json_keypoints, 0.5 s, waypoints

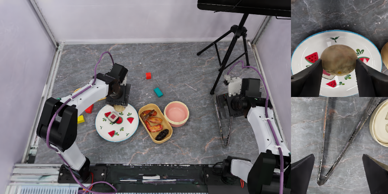R 254 -330 99, 50 5 -87, 22 -97 7, 84. L 307 163 65, 31 -5 -95, -12 -99 2, 51. Camera -169 7 969, 49 3 -87, 1 -100 -3
{"right": {"points": [194.3, -336.6, 202.7, 242.4, -279.7, 95.2, 265.3, -381.0, 102.2]}, "left": {"points": [269.8, 169.1, 179.2, 302.5, 127.8, 65.8, 311.2, 197.7, 64.7]}}

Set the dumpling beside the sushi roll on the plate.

{"right": {"points": [194.4, -336.5, 202.8, 242.5, -279.7, 95.3, 265.4, -380.9, 102.3]}, "left": {"points": [216.8, 149.4, 198.8, 243.4, 141.0, 81.2, 229.9, 166.4, 79.9]}}
